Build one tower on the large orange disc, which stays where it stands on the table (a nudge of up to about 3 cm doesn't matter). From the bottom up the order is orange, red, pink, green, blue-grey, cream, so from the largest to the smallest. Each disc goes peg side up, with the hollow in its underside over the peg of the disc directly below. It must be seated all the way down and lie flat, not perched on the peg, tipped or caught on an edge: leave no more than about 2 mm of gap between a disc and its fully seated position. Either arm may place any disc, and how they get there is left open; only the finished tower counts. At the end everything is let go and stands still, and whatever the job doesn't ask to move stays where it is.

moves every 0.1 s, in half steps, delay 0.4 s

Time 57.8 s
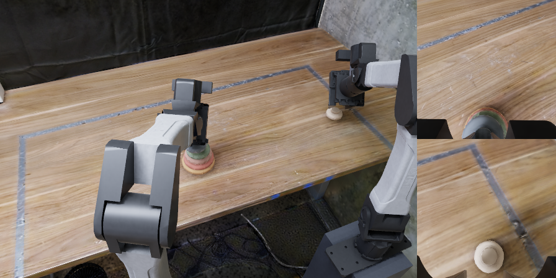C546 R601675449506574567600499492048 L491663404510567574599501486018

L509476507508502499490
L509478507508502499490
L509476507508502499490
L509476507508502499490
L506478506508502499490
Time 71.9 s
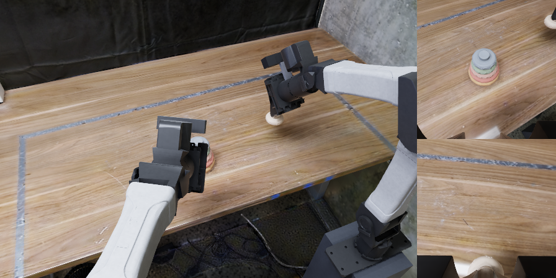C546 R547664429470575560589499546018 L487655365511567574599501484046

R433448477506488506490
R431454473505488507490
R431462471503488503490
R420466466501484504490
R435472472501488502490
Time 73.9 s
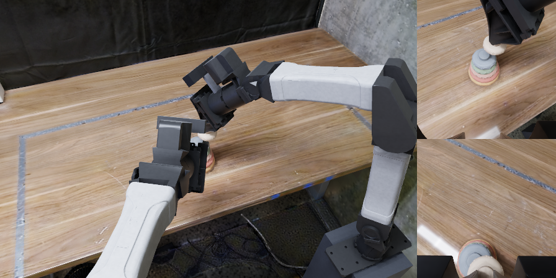C546 R498655405446572542560498580018 L487655365511567574599501484046

R471492495505492507490
R473494497505492507490
R477490495503492508490
R481490494502494506490
R483492493501494504490
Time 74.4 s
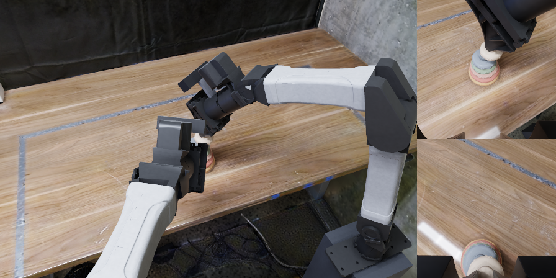C546 R496658404446574540558498581018 L487655365511567574599501484046

R485494493501496504490
R485494493
R487492494
R490494495
R496496499
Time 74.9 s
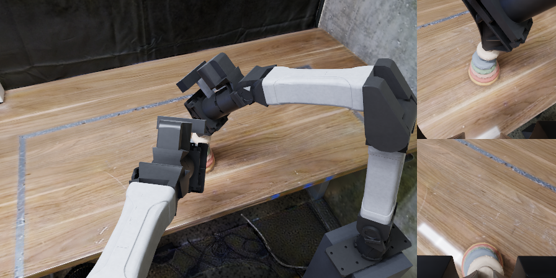C546 R494658404444572540557498582018 L487655365511567574599501484046

R498496501
hold
hold
R495502504
R491504505499500498490
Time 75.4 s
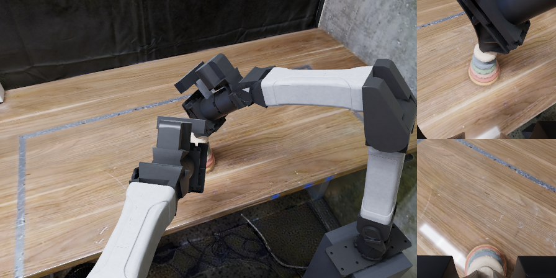C546 R492658403442571540555499583018 L487655365511567574599501484046

R491504505
R493500505
R496494501
R496488501
R496488501
R498488501
R500492500
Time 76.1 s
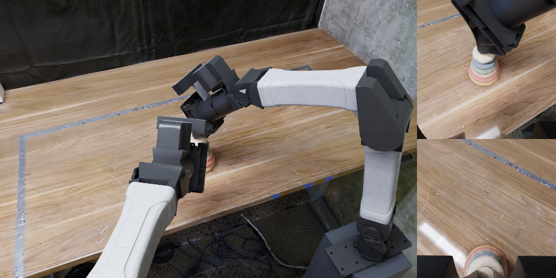C546 R492660404443572539555499583018 L487655365511567574599501484046

hold
R504500499
hold
hold
hold
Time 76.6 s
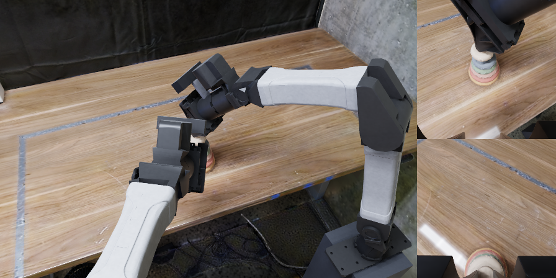C546 R491658404442571539555499583018 L487655365511567574599501484046

hold
hold
hold
hold
R501506502
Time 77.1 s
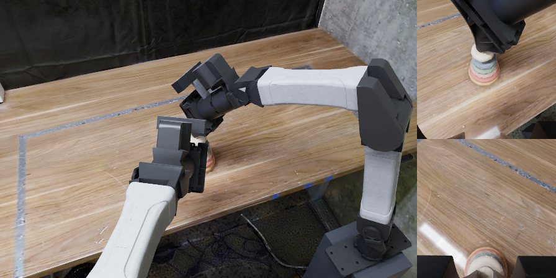C546 R491658404442572539555499583018 L487655365511567574599501484046

R501512502499500498490
R501512502
R501516502
R501522502497500497490
R501526502
R501530502496500495490
R501524502
R501518502
R501514502
R501512502
R501512502
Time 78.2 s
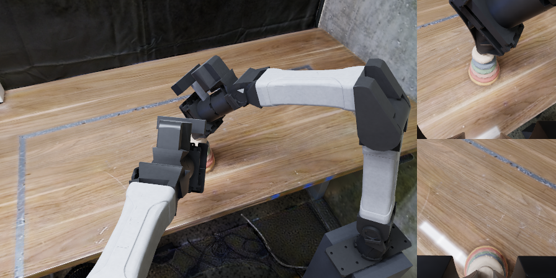C546 R491660404444573538555499583018 L487655365511567574599501484046

R501512502
R501510502
R501508502
R501504502
R501504502
hold
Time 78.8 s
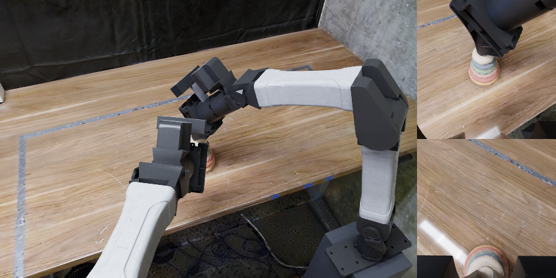C546 R491662404444574538555499583018 L487655365511567574599501484046

R500502500500500500527
R500502500500500500527
R500502500500500500526
R500502500500500500505
hold
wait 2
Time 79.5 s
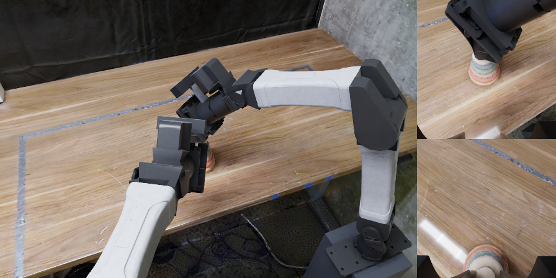C546 R491662404445574538555499583043 L487655365511567574599501484046

hold
hold
R505484496500500500515
R509464495500500500515
R528434482500500500508
R546404469
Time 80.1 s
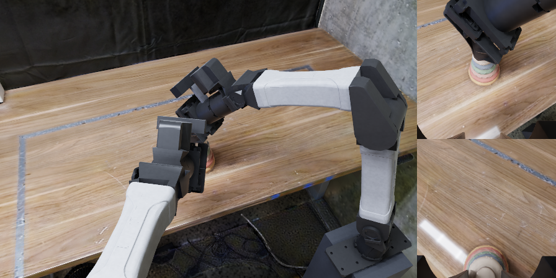C546 R491662404444574538555499583043 L487655365511567574599501484046

R567378455
R580360449
R560388460504500505500
R539434473
R523476486
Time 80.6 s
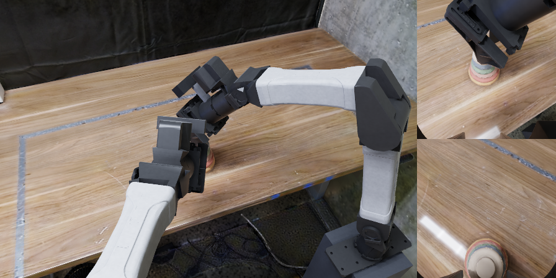C546 R495659401447576536555499583058 L487655365511567574599501484046

R518496490495500493500
R514494491
R510492492
R507488495
R502488499
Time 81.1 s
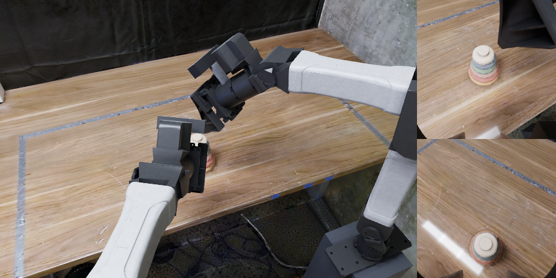C546 R501644397443573539555499583058 L487655365511567574599501484046

R500490500
R500492500
R500494500
R500494500
R498494501
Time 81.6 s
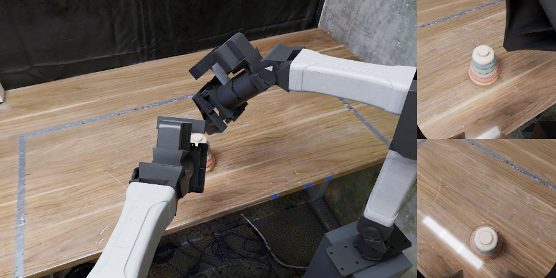C546 R503644396445575537555499583058 L487655365511567574599501484046

R498494501
R500494500
R500496500
hold
hold
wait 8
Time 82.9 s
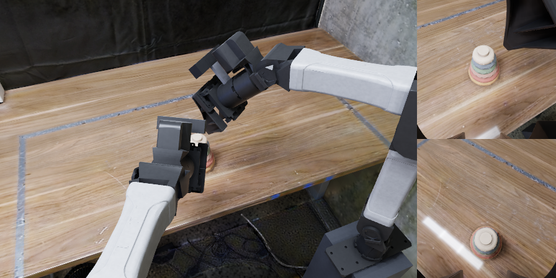C546 R503643396445575537555499583058 L487655365511567574599501484046

hold
hold
hold
hold
hold
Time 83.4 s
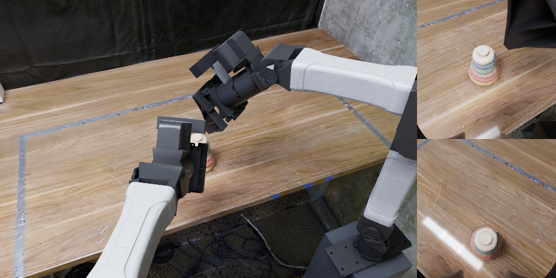C546 R503643396445574538555499583058 L487655365511567574599501484046

done
